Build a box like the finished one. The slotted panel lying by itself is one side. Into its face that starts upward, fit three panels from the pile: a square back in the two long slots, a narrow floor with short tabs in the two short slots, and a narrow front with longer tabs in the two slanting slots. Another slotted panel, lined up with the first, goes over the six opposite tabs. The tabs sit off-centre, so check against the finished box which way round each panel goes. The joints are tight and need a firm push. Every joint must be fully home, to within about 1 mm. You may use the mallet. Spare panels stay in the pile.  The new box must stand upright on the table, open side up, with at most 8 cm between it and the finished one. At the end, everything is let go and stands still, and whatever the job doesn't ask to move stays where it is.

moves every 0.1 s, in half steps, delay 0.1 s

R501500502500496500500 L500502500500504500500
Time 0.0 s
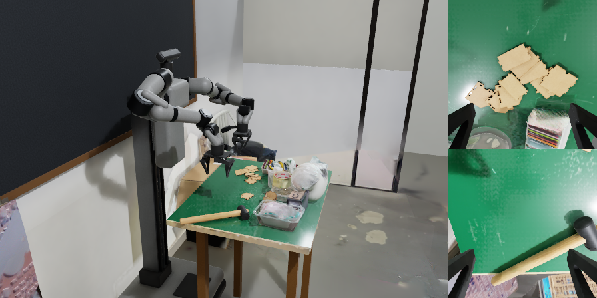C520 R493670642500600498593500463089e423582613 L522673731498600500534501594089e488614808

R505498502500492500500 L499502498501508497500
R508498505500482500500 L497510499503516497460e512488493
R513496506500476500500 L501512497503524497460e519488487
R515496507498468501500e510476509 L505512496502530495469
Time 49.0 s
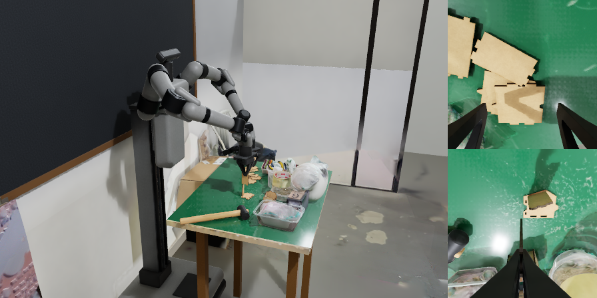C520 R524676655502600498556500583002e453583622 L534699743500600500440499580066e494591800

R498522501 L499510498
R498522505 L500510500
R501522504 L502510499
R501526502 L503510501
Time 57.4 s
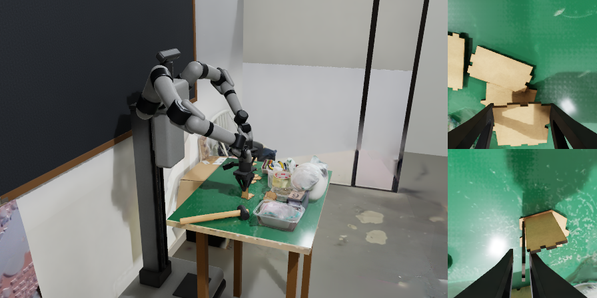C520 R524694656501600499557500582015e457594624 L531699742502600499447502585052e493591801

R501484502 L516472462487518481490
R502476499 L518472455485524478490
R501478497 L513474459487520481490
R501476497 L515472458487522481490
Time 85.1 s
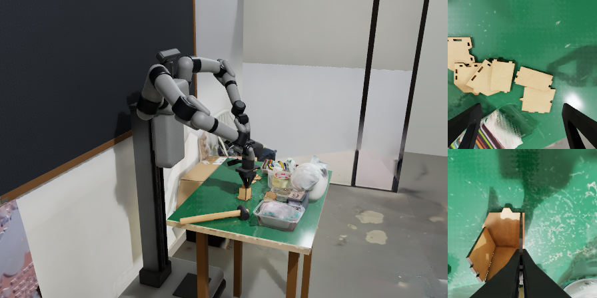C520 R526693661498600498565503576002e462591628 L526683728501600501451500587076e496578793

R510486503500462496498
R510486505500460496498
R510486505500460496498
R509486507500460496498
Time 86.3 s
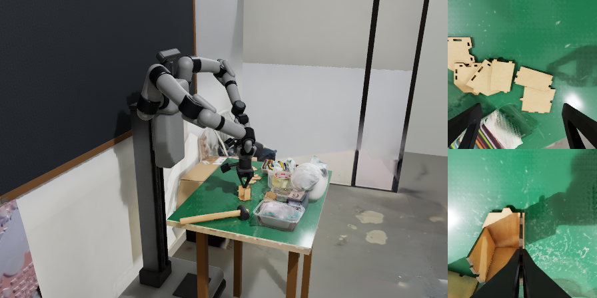C520 R523693661499600498486502599002e468592633 L526683728501600501451500587076e496578793

R508488510501462497498
R507492512503468497498e502508499
R507496514503476497498e499510498
R502498512504486499498
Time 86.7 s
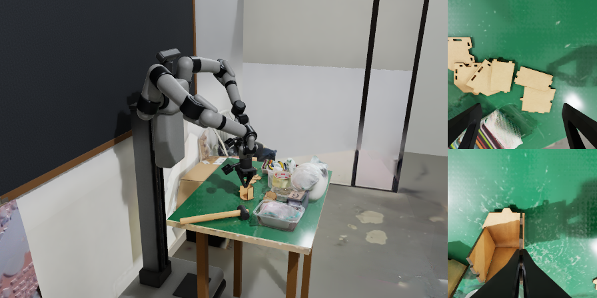C520 R524693661501600498463502593002e469592634 L526683728501600501451500587076e496578793

R503500508502494499498
R505500509
R505502507
R505498507
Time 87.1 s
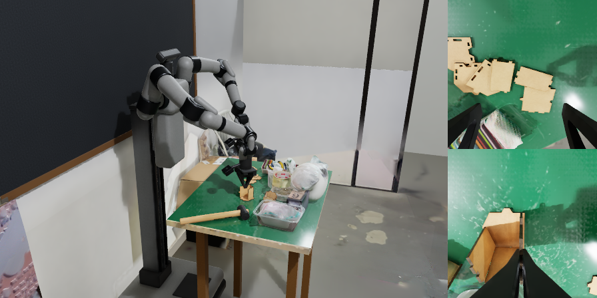C520 R524694662501600499460501592002e469594634 L526683728501600501451500587076e496578793

R505498507
R505498507
R505498507501498497525
R505498507501498497525
R505498507501498497519
R508494504
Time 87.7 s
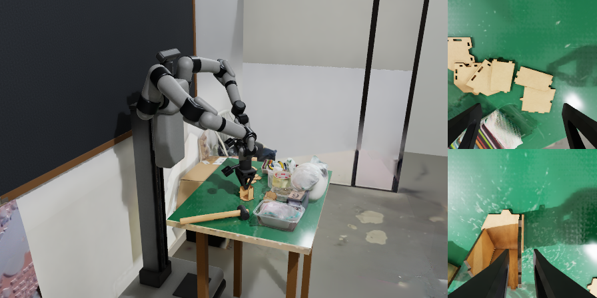C520 R524695662501600499460501591024e469594634 L526683728501600501451500587076e496578793

R506494504
R503496503
R503498503
hold
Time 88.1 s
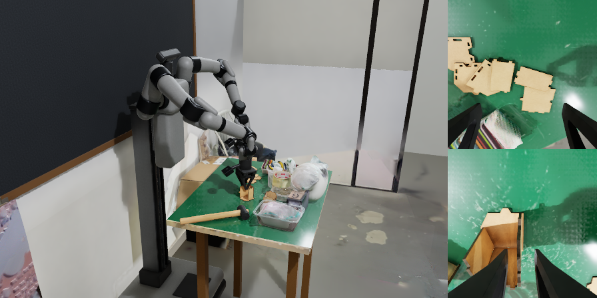C520 R524695662501600499459501591025e469594634 L526683728501600501451500587076e496578793

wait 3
R500492500 L503504490
R500486500 L504506482
R500480500 L504508471
R497482497 L503510469
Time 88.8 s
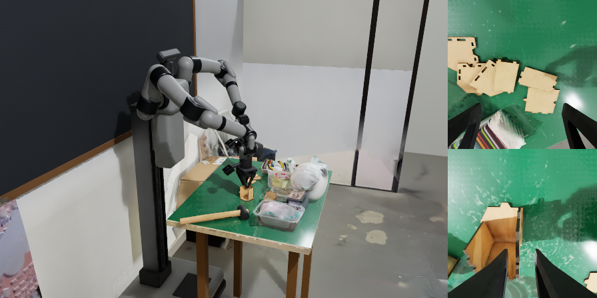C520 R525693663502600499458502591025e469593634 L527684726501600501451500587076e498579792

R495482493 L504512471
R495484493 L502512471
R497482497499502503500 L502510471
R497484497 L503508473
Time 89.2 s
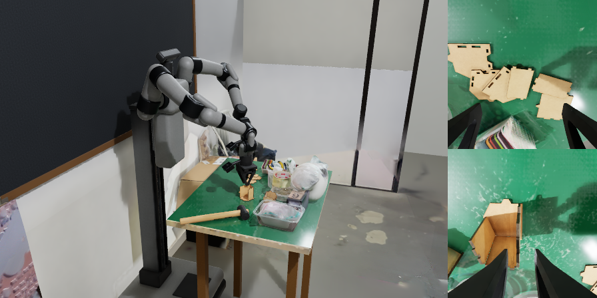C520 R525689663502600500458501591025e468591633 L528686720501600501451500587076e501583788

R497486492498504501500 L503508473499502503500
R493488492 L503510473
R492488490498506501500 L502512471
R492488490498506501500 L500512470
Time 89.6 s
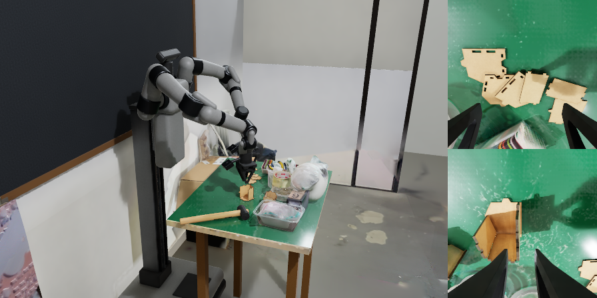C520 R524687663501600500460501592025e468589633 L530688715501600501451500587076e504586785

R493488488498506501500 L504510471
R494488489498506501500 L506510470
R494488489498506501500 L504510471
R495492493 L501508478
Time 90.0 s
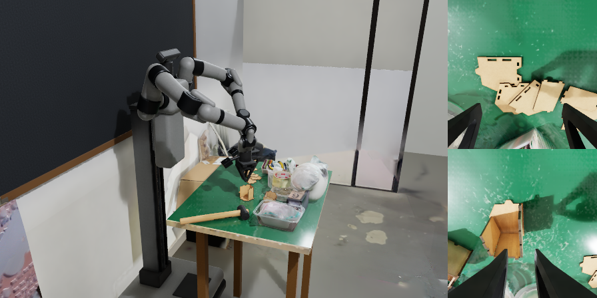C520 R523684662501600500464501593025e466587632 L531690710500600501451500587076e506589781

R489494487498510501500 L501510480501500502500
R483494483498516501500 L505514479
R483494476498518501500 L505516473
R484494474498518501500 L500516472
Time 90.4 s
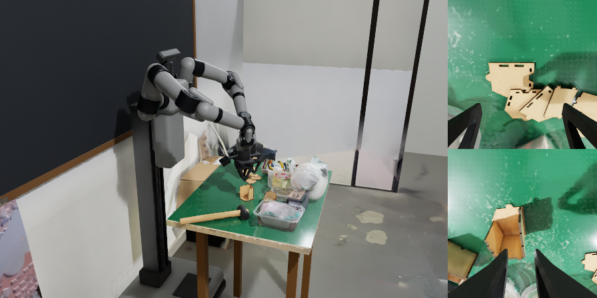C520 R522683660501600500471500596025e464585630 L532692706500600501451499587076e508592777

R489496483498512501500 L500510483
R485496482498514501500 L499512492
R482496479498520501500 L503514497
R477494472498524501500 L503518497
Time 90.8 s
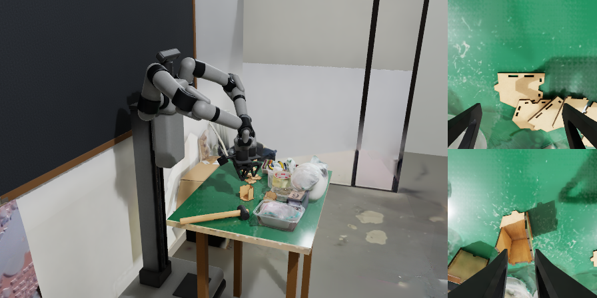C520 R519682658501600500481500598025e461583628 L531695703499600501451498587076e509595775

R482496475498518501500 L502512495e501518502
R481494477498518501500 L500510496e499516503
R478494476498520501500 L499512498
R477494472498522501500 L496514501
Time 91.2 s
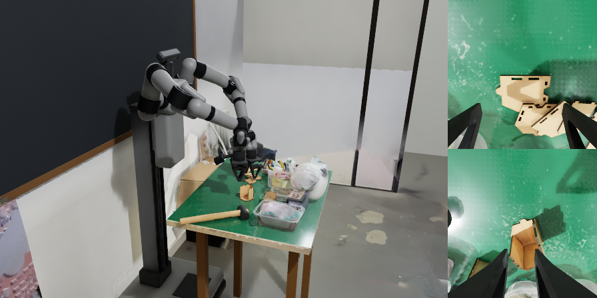C520 R516680654501600500495500600025e457580626 L532697702499600501451499587076e510598774

R485496476498516501500 L500510500
R482496481498516501500 L500506500
R480496480498522501500
R475494473499524503500
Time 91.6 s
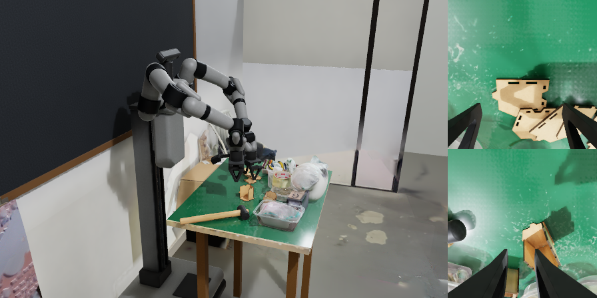C520 R513679650501600500507500600025e453578624 L532699703499600502451498587076e510599774

R481496473498518501500
R482494479498516501500
R479496482501518502500
R480496480499520503500
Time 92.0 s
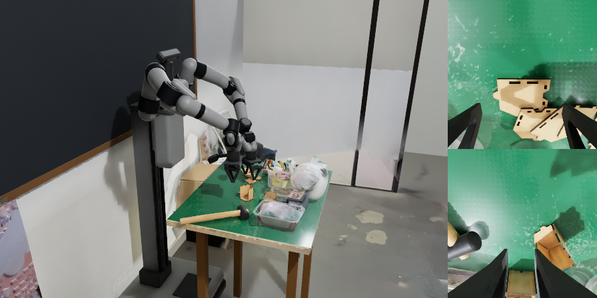C520 R510678647501600500520500598025e448576622 L532699703499600501451498587076e510599774

R483496476498518501500
R486496486498512501500
R486496486499512503500
R484498487499512503500
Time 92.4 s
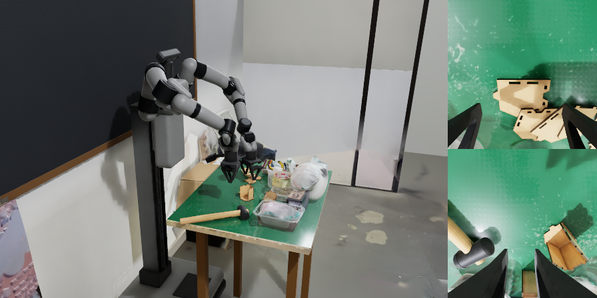C520 R507677644501600500530500595025e445574621 L532699703499600501451499587076e510599774

R484498485499512503500
R484498487499512503500
R487498488498510501500
R488498490500508500500
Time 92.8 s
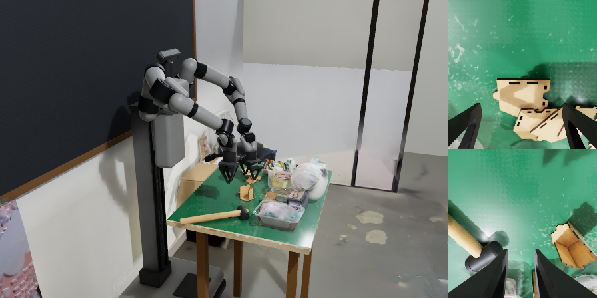C520 R506677642501600500537500593025e442573621 L532699703499600501451499587076e510599774

R488498490501508502500
R490498489499510503500
R491500493499506503500
R489500493499506503500
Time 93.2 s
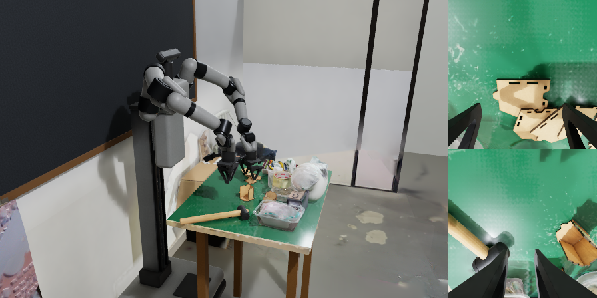C520 R504676640501600500542500591025e440572620 L532699703499600501451499587076e510599774

R488500491501508502500
R488498490499508503500
R488498490498508501500
R488498491498508501500
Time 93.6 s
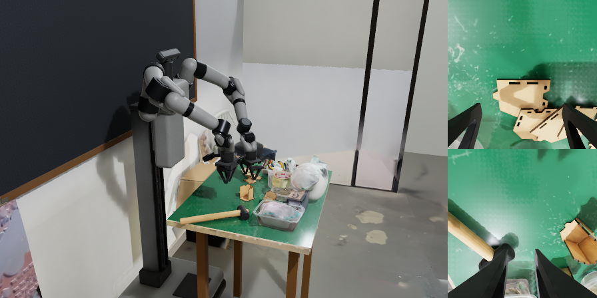C520 R503676639501600500546500589025e439572620 L532699703499600501451499587076e510599774

R486500490501510502500
R488500490499510503500
R491500493499506503500
R493500498
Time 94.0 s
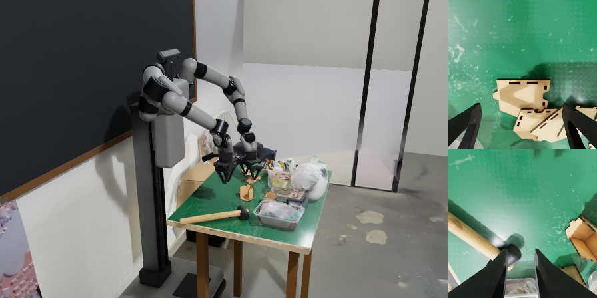C520 R502676637501600500551500586025e437571620 L532699703499600501451499587076e510599774

R495500498
R495500498
R495500498
R496500500
hold
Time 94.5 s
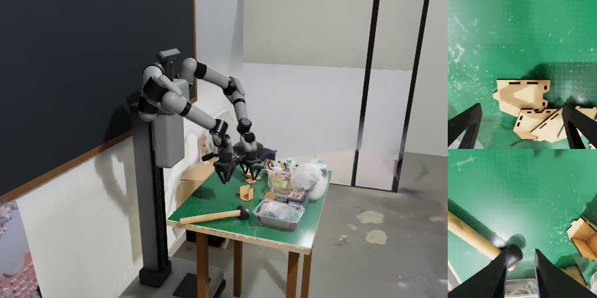C520 R502676637500600500551500586025e437571620 L532699703499600501451499587076e510599774

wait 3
L500504500
L500506500
L500510500
L499510498
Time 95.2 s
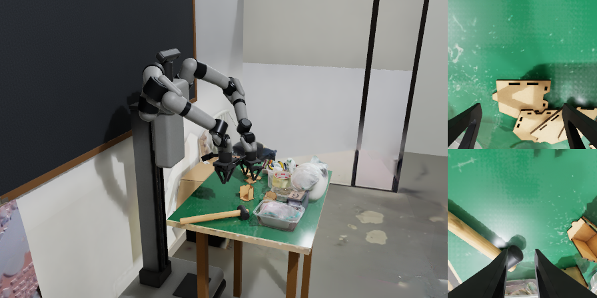C520 R501676637500600499551500586025e437571620 L532700703499600501451499587076e510599774

L499510498
L499510498498502501500
L500508500
L503508501
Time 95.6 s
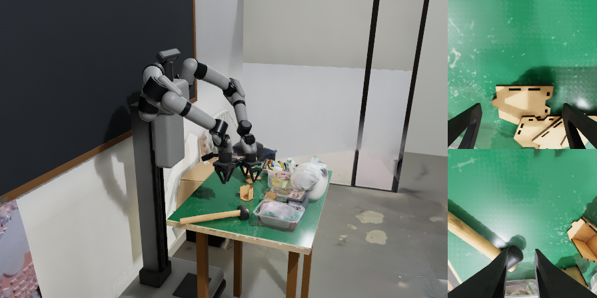C520 R501676637500600499551500586025e437571620 L532702702499600501452499588076e510601773

L502508499
L501508497
L500508496
L501508497
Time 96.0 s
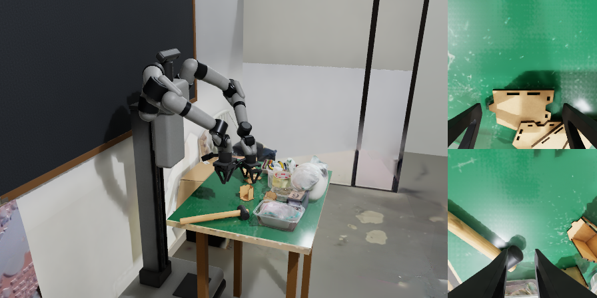C520 R501676637500600499551500586025e437571620 L532703703499600501452499588076e510602773

L502510499
L501508497
L502504499
hold
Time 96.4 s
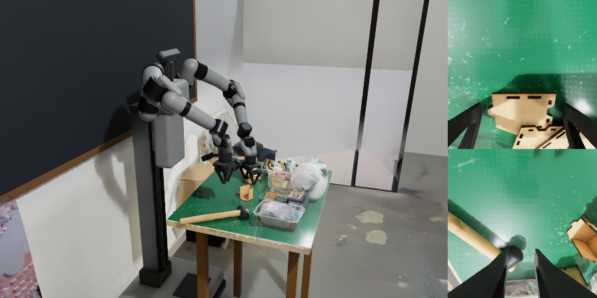C520 R501676637500600499551500586025e437571620 L532705703499600501452499588076e510603773

L502504499499500498476
L502504499499500498476
L499504503502498499486
L499502503500498500493
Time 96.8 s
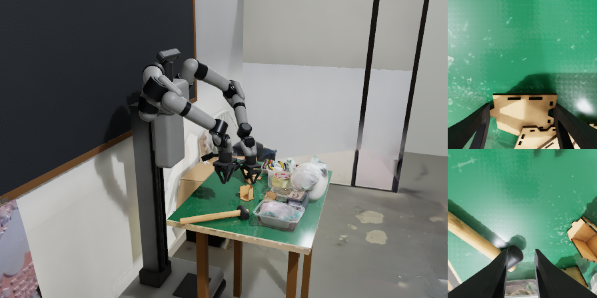C520 R501676637500600499551500586025e437571620 L532705702500600500452500588060e510603773

L499502503500500500493
L498502501500500500493
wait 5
R500500500502502499500 L498500501
R501502502504506500500 L498498501
R501504504513514500500 L493490498
R502508506518522498500 L490484497
R501512504518526498500 L483482489
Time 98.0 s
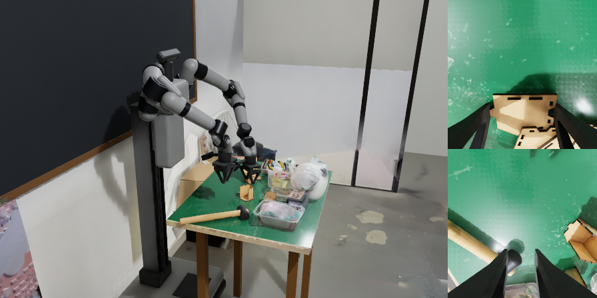C520 R501676639499600505556496583025e436571619 L531705702499600500452500588059e510603773

R503510503518526498500 L484480487500502500490
R506506504516522498500 L485480488
R505508502516520498500 L487476488502510499490
R505508502516520496500 L491470488502516499490
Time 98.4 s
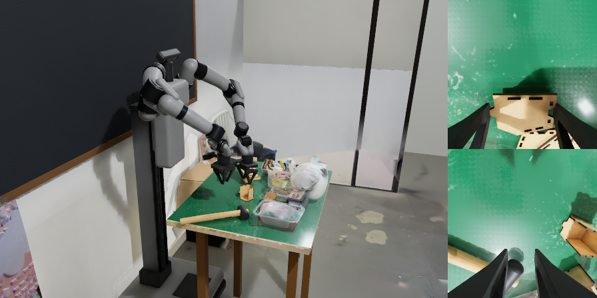C520 R500677640501599516568487572025e434573618 L528703700499600500454500589060e510602773

R503510503516522496500 L492466484500518500490
R503506501510514498500 L495474487500512500490
R504506500510514498500 L498474490500514500490
R507504502512516498500 L498470490500520500490
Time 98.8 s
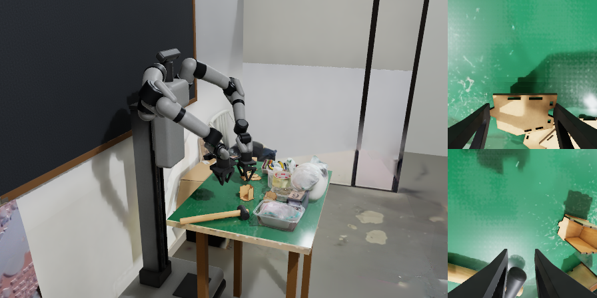C520 R500678642504597525575481563025e433575617 L526699698499600500462499592060e510599772

R504506500514520497500 L502462489499524498490
R504508499512516498500 L502466489501520497490
R504506500510516498500 L502466489501518497490
R505506502512518498500 L500464489500520500490
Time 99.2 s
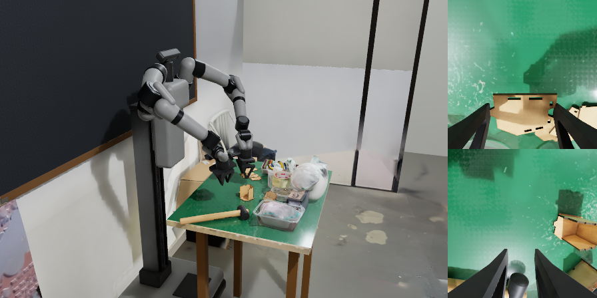C520 R501679642508595532581476553025e432576617 L525694696499600500475499597059e510595772

R505506502514518497500 L500462487500522500490
R503508503512516498500 L503462486499520498490
R505506502514518497500 L505462483499524498490
R504506500516522498500 L504464482499526498490
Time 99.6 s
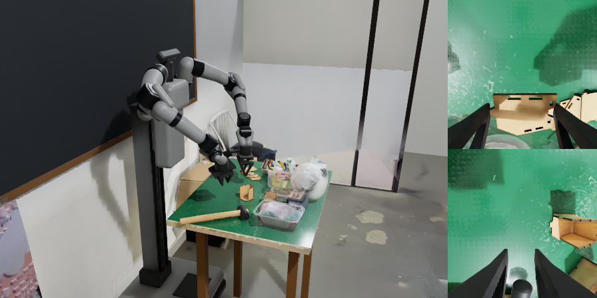C520 R501680644512591539586471542025e431577616 L524689694498600500489499599059e511592771

R503508501516522498500 L508464480500526496490e502494495
R504510500516524498500 L508474476501528497490e506502487
R505510502516526498500 L504482471499528498490
R504510500515522499500 L499492473500524500490
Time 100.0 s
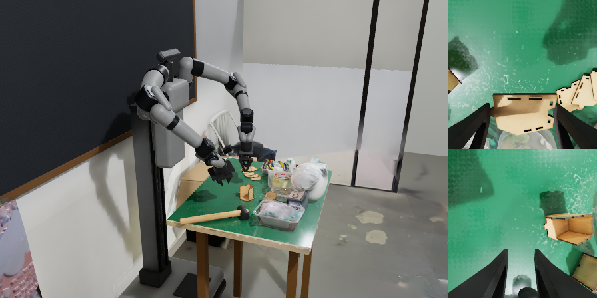C520 R501681645519586547591467525025e429579615 L526683690499600500508500600059e511591769

R503510501515522499500 L500492472500526500490
R503508503516524498500 L505490468499528498490
R504508500516522496500 L504490471499526498490
R503510501514522497500 L502490470500526500490
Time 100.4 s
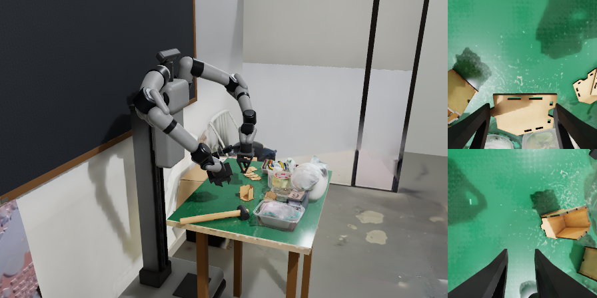C520 R502682646526581552593465508025e428581615 L525683685499600500526500597059e513593764

R503508503516522498500 L505490466499526498490
R503508501516522498500 L504490464499526498490
R501510504516522498500 L500490466499528498490
R502508506516522498500 L502490465499528498490
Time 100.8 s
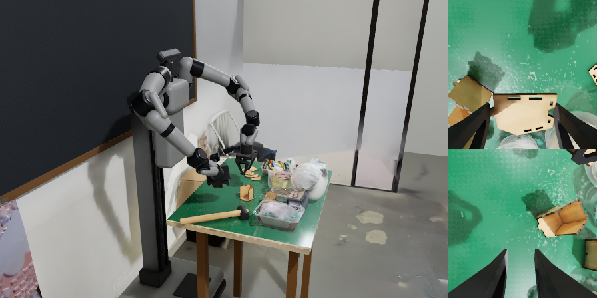C520 R502684647535575556593464490025e427584614 L525683680499600501543500590059e514594758

R503506503516520498500 L500490466497526499490
R502506506516522498500 L500490466498526501490
R504506505516524498500 L500492466498528501490
R500508504516522498500 L503490467497526499490e500518466
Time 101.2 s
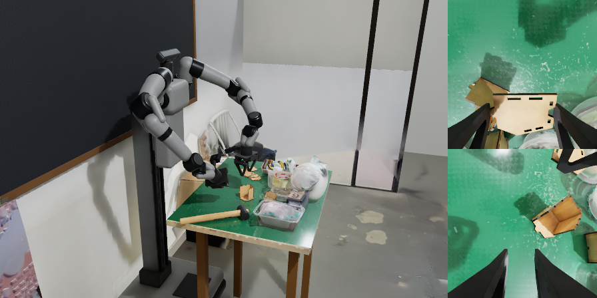C520 R503684648544568559590465473025e426586614 L526682675499600501559500580059e514596750

R500510504516520498500 L498490465497526499490e500518464
R500510506516522498500 L499494468500526500490
R501508504516522498500 L502494470500524500490
R502506506516520498500 L500488464498526501490
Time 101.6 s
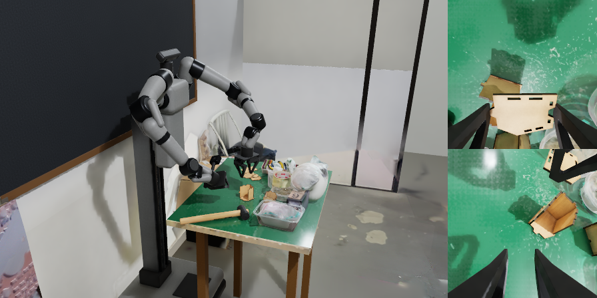C520 R503686649553561559584469457025e425589613 L526682669499600501573500569059e514599743

R502508506516522498500 L500490464497528499490
R502506506516522498500 L498492465497528499490
R503506508518522498500 L496492465498528501490
R502506506518524498500 L498494465500528500490
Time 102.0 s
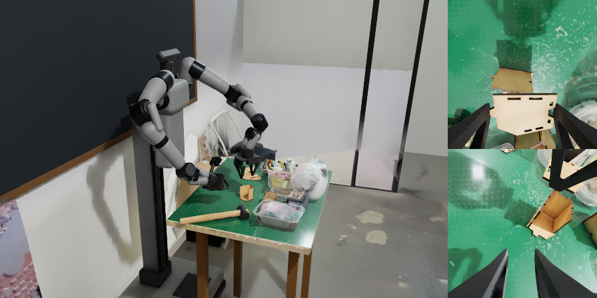C520 R503687650561554557577474442025e424592613 L526681663500600501585500553059e512601735

R501506504515520499500 L498494471500520500490
R501508508518522498500 L494502477499514503490
R502508506523530498500 L498510484498512501490
R499514509525532499500 L499518492500508500490e494502485
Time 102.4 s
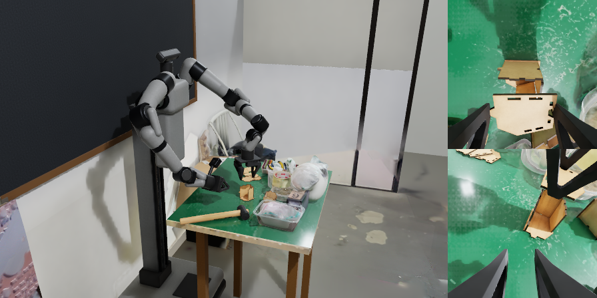C520 R503688651571547552566481428025e424596613 L526682659500600501591500541059e510605728

R500510513525530497500 L494518496e496490489
R504512511523530498500 L505504496
R509512512523530498500e490542502 L510492492
R510512511515520499500e492538501 L506492493
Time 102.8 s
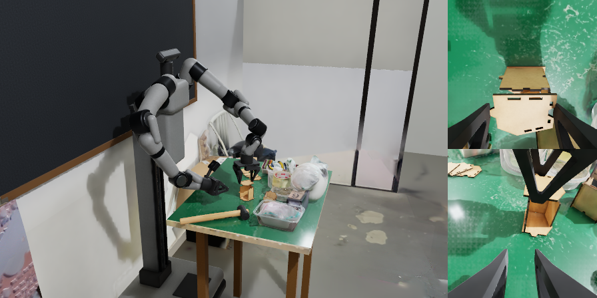C520 R504690652581539543549493413025e423602613 L525686659498600502592501539059e509606726

R505514509509510501500 L507492495e500474496
R505516502503506501500 L507492495e500470496
R509512501502506499500 L509490497
R511512502502506499500 L504492494
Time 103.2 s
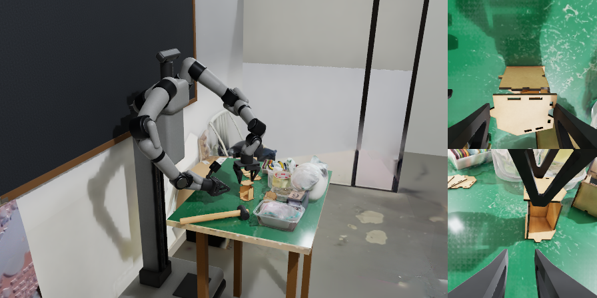C520 R505691655584535541544499410025e422607613 L525685658498600502592501539059e509603725

R508514499503506501500
R506510498 Le498476494
R505508496 Le498474494
R505510496 L502496499
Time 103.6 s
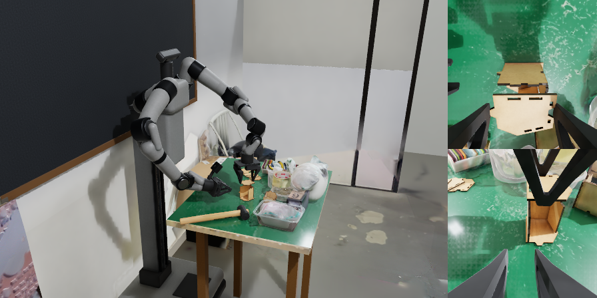C520 R507692656585534540542500409025e423609614 L525685658500600501592500539059e509602725

R508512497e492518501
R508514499e492520501
R502512506
R498516507 Le496480495
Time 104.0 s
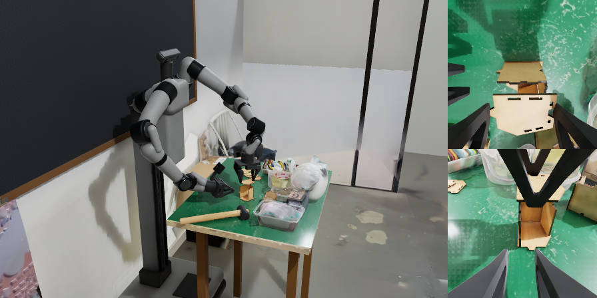C520 R510693655586534538540500408025e423611614 L526685658499600501592500539059e509600724

R504512505 Le495478493
R505512509
R505512502
R502510499
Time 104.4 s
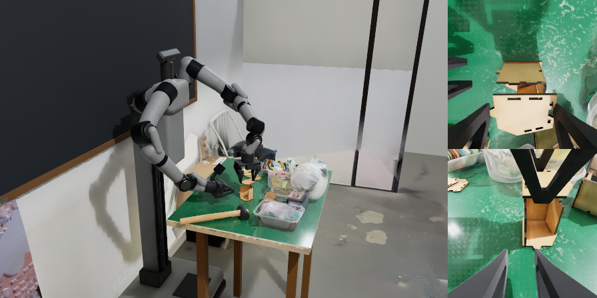C520 R510694656586534538540501409025e423612614 L526685658500600501592500539059e508598723

R500508500
R498508501
R499506498
R499506498
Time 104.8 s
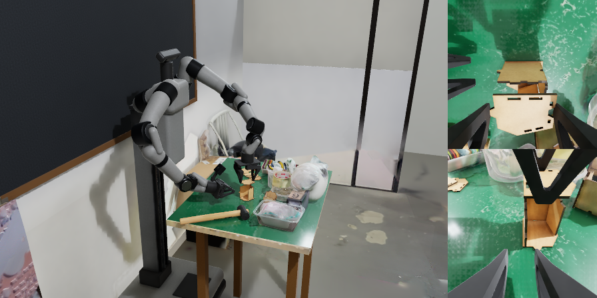C520 R510695657586534538540501409025e424613614 L526685658499600501592500539059e508598723

R499508498
R497506499
hold
hold
